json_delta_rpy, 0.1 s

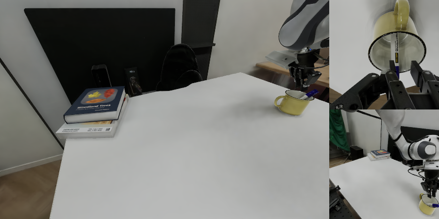R 525 -291 121, -21 -34 -92, 86 -51 0, 29. Camera 298 447 377, 75 -33 -58, -42 -91 -2

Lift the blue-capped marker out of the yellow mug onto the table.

{"arm": {"position": {"x": -0.1, "y": 0.0, "z": -0.5}, "grip": 0.34}}
